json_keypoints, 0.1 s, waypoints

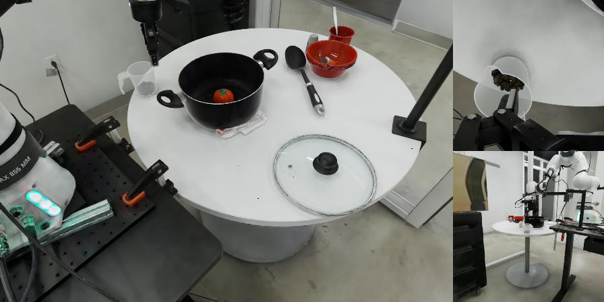R 424 203 152, -10 4 -99, -48 -88 1, 88. Camera 59 -467 582, 45 47 -76, 69 -72 -4
{"arm": {"points": [436.5, 198.1, 270.9, 450.4, 250.4, 151.0, 398.5, 156.0, 152.3]}}

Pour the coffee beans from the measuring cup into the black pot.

{"arm": {"points": [418.6, 244.6, 250.6, 422.5, 299.6, 131.1, 385.7, 198.3, 132.0]}}
